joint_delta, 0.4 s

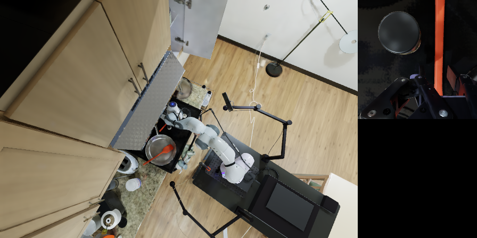R joints -11 75 -1 -59 17 130 73, 730 -95 92, 0 25 -97, 99 -13 -3, 40. Camera 377 250 1961, 14 -22 -97, -83 -55 0

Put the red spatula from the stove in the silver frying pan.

R496535502535496509488499
